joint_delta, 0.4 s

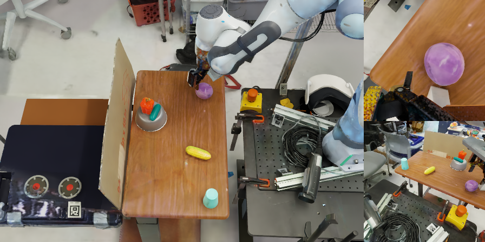R joints -18 14 -3 -131 2 145 23, 497 -190 88, 0 1 -100, 72 70 0, 88. Camera 517 695 1250, 4 -52 -85, -100 -8 0

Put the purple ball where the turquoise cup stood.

R501512500507493507498499
